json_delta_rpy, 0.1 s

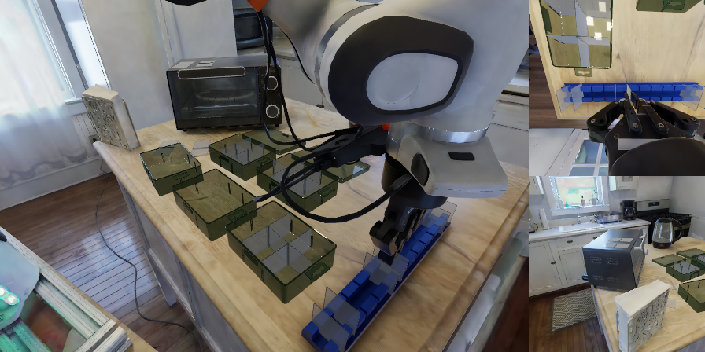R 346 -564 56, 1 3 -100, 95 -30 0, 13. Camera 9 -560 384, 71 45 -54, 52 -85 -4

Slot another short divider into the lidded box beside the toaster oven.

{"arm": {"rotation": {"roll": -0.1, "pitch": 0.0, "yaw": -0.3}, "grip": 0.16}}
